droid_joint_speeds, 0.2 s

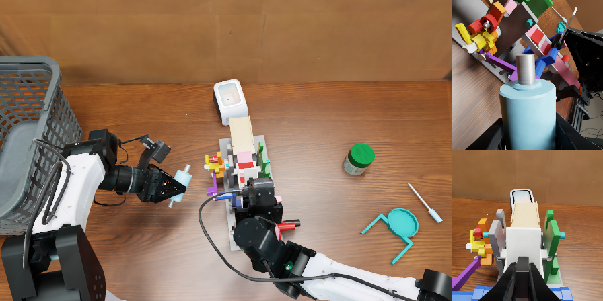R joints 57 82 32 21 50 21, 300 -22 178, 96 8 -27, 8 -100 0, 10. L joints 10 98 71 -70 56 47, 302 154 180, 6 -83 -55, -59 -48 65, 38. Camera 20 36 866, 48 0 -88, -2 -100 -1

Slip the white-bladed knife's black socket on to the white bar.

[0.00, 0.01, -0.06, 0.05, -0.01, 0.00, 1.00, 0.00, 0.00, 0.00, 0.00, 0.00, 0.00, 0.72]
